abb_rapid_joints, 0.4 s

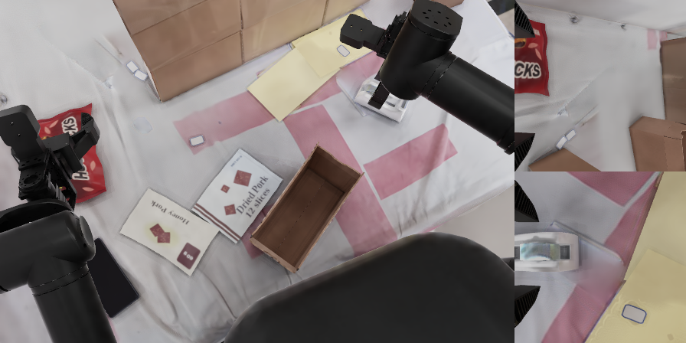R joints -23 -40 35 -86 16 74 60, 399 -393 60, 1 0 -100, 59 -80 0, 67. L joints -9 11 -3 -103 7 53 -5, 578 237 174, 79 -11 -60, -14 -99 -1, 94. Camera 152 29 976, 21 -10 -97, -44 -90 0
T_ROB_R: MoveAbsJ [-22.7,-40.1,35.0,-86.1,16.0,74.4,59.6], vmax, fine, tool0;
T_ROB_R: g_MoveTo 66.8;
T_ROB_L: MoveAbsJ [-9.4,10.9,-3.1,-102.6,7.1,53.4,-5.0], vmax, fine, tool0;
T_ROB_L: g_MoveTo 94.4;

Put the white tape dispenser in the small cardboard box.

T_ROB_R: MoveAbsJ [-22.3,-37.0,34.1,-79.9,15.7,69.9,56.7], vmax, fine, tool0;
T_ROB_R: g_MoveTo 61.7;
